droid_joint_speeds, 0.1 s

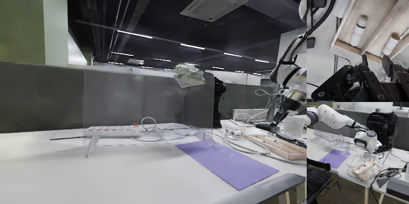R joints -61 51 1 -79 30 134 -91, 430 -636 119, 37 5 -93, -16 99 -1, 34. Camera 50 316 290, 91 -40 -10, -40 -92 5

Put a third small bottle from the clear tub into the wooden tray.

[0.13, -0.02, 0.01, 0.03, -0.26, -0.11, -0.34, 0.62]
